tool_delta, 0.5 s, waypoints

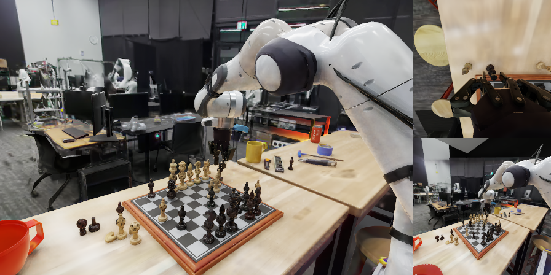R 75 347 902, 0 100 0, 66 0 -75, 41. Camera 418, 1 25 97, 100 -5 0

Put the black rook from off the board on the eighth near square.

R497503497500500500499
